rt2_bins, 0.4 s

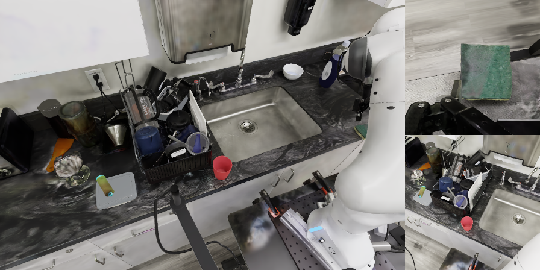R 326 -473 72, -51 10 -86, 18 98 0, 88. Camera -45 490 810, 59 -22 -78, -35 -94 0

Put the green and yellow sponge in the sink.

0 123 126 121 127 127 129 1
